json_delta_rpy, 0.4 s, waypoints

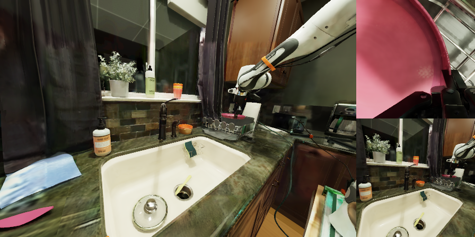R 543 -204 180, 17 -20 -97, -64 73 -26, 3. Camera 118 598 305, 81 -54 -21, -54 -84 6

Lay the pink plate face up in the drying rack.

{"arm": {"position": {"x": 10.8, "y": -20.8, "z": -0.6}, "rotation": {"roll": -0.8, "pitch": -0.9, "yaw": 2.4}, "grip": 0.00}}
